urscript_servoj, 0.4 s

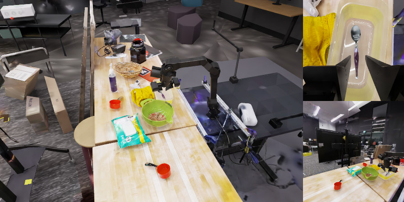R joints -32 100 87 -70 21 64, 262 -237 62, -8 -38 -92, -99 14 3, 32. Camera 788 670 831, -33 -69 -64, -90 43 0
servoj([-0.5595, 1.7426, 1.5261, -1.2200, 0.3717, 1.1232])
rq_move(159)

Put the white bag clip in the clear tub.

servoj([-0.6799, 1.9397, 1.9983, -1.3238, 0.2580, 0.7617])
